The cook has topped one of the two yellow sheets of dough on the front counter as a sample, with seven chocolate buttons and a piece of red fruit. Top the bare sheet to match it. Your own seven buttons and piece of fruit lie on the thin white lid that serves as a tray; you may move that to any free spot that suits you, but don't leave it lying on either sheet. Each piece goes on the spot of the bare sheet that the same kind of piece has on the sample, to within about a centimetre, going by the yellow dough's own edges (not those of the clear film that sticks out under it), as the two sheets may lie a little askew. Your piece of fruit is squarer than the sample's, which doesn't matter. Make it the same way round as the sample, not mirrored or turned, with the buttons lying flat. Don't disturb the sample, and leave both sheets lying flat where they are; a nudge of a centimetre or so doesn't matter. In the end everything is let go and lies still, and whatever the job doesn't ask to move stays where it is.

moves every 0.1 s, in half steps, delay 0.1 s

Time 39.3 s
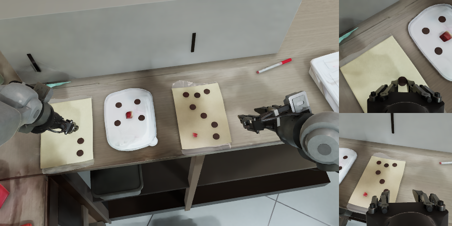C561 R555689361473577558591501541053e648620263 L426718362516594531591499458020e409586277

L474520497e510504512
L478518496
L486512497
L492514499
L494516499
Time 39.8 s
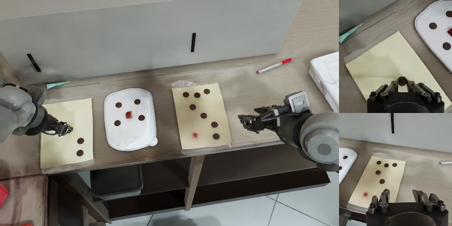C561 R555689361473577558591501541053e648620263 L422721362515594531590499457020e409587278

L496518499
L496516501
L496512499500502502514
L498506500500502502511
L498502502500502502508
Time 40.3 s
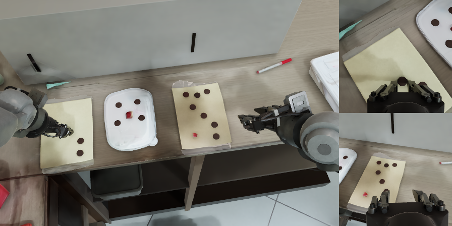C561 R555689361473577558591501541053e648620263 L421724362515594531590499457029e409589279

hold
hold
L498504498
hold
hold
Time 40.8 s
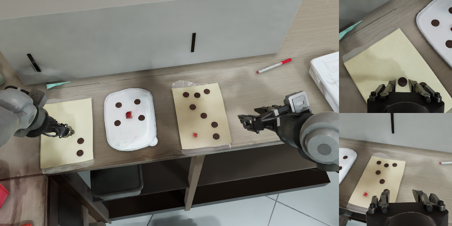C561 R555689361473577558591501541053e648620263 L421724362515594531590499457030e409589279

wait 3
L500490500
L500480500
L515466505
L531460508
L557472513502510498500
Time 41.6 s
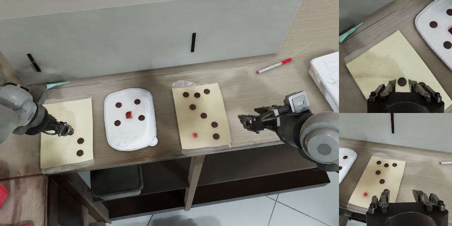C561 R555689361473577558591501541053e648620263 L423719362514594530590501456030e411587279

L570486515500518498500
L573498514500522500500
L570500517500522500500
L570500517500522498506
L572500519502522498506
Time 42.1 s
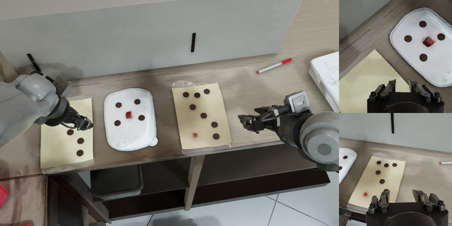C561 R555689361473577558591501541053e648620263 L441717366520594527580500440032e418586284

L568500517500522500500
L568500517500522500500
L567498521502520500500e515520519
L568500519500520500500e511524518
L572500518500520498500
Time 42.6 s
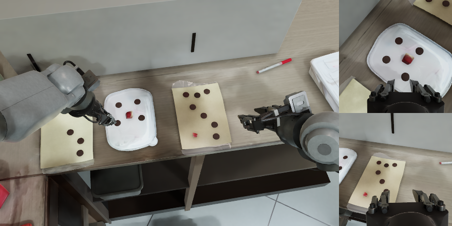C561 R555689361473577558591501541053e648620263 L459718370525594522567500425036e425589289

L564498518500520498500
L554498514500516498500
L540498516502512500500e504522511
L523500508500508500500e489520504
L521498506500504498500
